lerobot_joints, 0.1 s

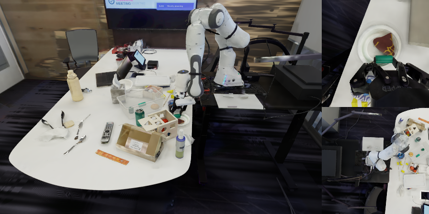R joints 38 49 6 -134 45 190 64, 364 254 28, 8 3 -100, 92 37 8, 60. Camera 416 1377 838, 5 -83 -55, -100 -5 0
{"j1.pos": 37.8, "j2.pos": 48.8, "j3.pos": 5.7, "j4.pos": -134.2, "j5.pos": 44.6, "j6.pos": 189.9, "j7.pos": 64.2, "grip.pos": 68}

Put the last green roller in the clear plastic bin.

{"j1.pos": 41.5, "j2.pos": 43.3, "j3.pos": 3.0, "j4.pos": -138.0, "j5.pos": 45.8, "j6.pos": 187.3, "j7.pos": 65.2, "grip.pos": 23}
